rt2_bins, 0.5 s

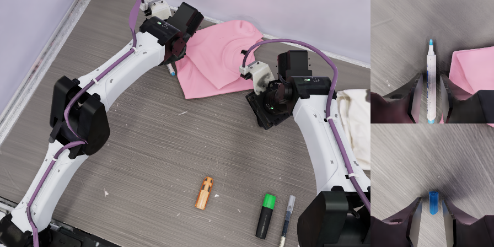R 483 -120 16, 19 27 -94, 82 -58 0, 30. L 578 207 19, 48 43 -76, 68 -73 1, 25. Camera 148 -16 740, 32 12 -94, 34 -94 -1

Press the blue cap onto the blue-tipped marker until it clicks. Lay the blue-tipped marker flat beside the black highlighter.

0 125 129 146 129 129 127 255 123 125 145 129 128 129 255
